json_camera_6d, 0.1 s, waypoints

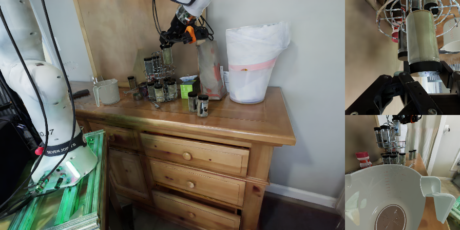R -30 -330 798, -47 32 82, -73 39 -57, 45. Camera 364, -11 -88 -46
{"arm": {"position": [-0.030, -0.330, 0.798], "rotation": [0.496, 0.867, -0.047, -0.727, 0.385, -0.568], "gripper": 0.045}}

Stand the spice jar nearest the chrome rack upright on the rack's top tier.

{"arm": {"position": [-0.035, -0.323, 0.808], "rotation": [0.499, 0.865, -0.060, -0.731, 0.383, -0.565], "gripper": 0.005}}
